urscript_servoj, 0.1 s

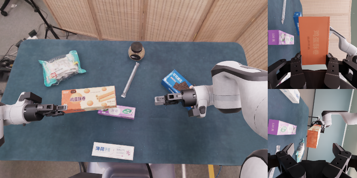R joints -3 23 -7 -129 70 86 64, 440 -86 186, -17 98 -14, -14 11 98, 85. L joints 35 26 9 -135 -60 77 30, 374 296 169, 19 -98 0, -1 -1 100, 43. Camera 241 -5 842, 35 3 -94, 9 -100 0
servoj([-0.0601, 0.3975, -0.1253, -2.2581, 1.2245, 1.4966, 1.1131]) # right
rq_move(0) # right
servoj([0.6098, 0.4522, 0.1583, -2.3484, -1.0544, 1.3416, 0.5308]) # left
rq_move(125) # left

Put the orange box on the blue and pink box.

servoj([-0.0751, 0.4597, -0.1005, -2.2834, 1.3335, 1.4565, 1.1382]) # right
servoj([0.5577, 0.4284, 0.1121, -2.3781, -1.0980, 1.3698, 0.5079]) # left
rq_move(127) # left
